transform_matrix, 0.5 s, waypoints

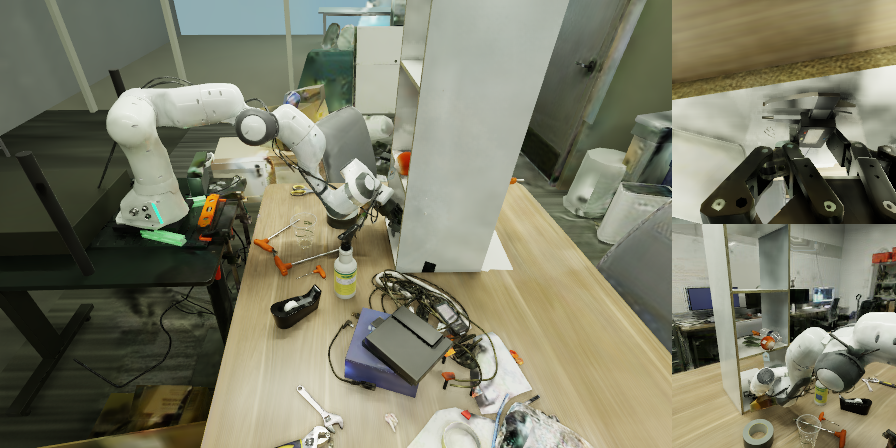R 836 104 33, 67 -15 -72, 22 97 0, 30. Camera 579 -1000 872, -1 80 -59, 100 1 0
matrix: -0.706 0.222 0.673 0.836 0.162 0.975 -0.152 0.104 -0.690 0.002 -0.724 0.033; gripper: 0.030

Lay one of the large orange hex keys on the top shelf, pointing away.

matrix: -0.715 0.215 0.665 0.826 0.155 0.977 -0.149 0.104 -0.682 -0.004 -0.732 0.048; gripper: 0.046
